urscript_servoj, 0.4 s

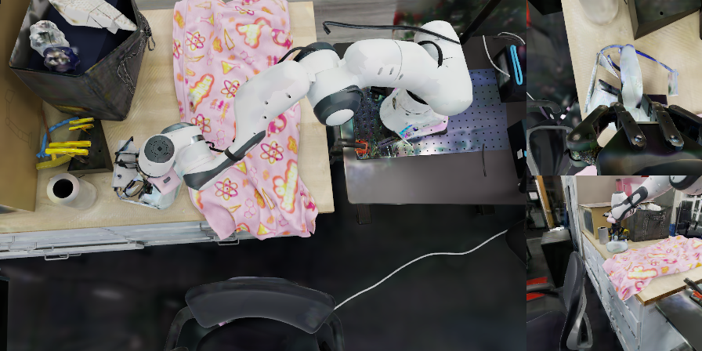R joints 5 66 13 -56 -24 137 -147, 843 164 305, 32 -4 -95, -17 -98 -1, 37. Camera 503 486 1621, -2 -22 -97, -100 7 0
servoj([0.0916, 1.1435, 0.2236, -0.9735, -0.4210, 2.3833, -2.5704])
rq_move(147)

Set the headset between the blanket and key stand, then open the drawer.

servoj([0.0929, 1.1354, 0.2154, -0.9929, -0.4295, 2.3901, -2.5675])
rq_move(50)
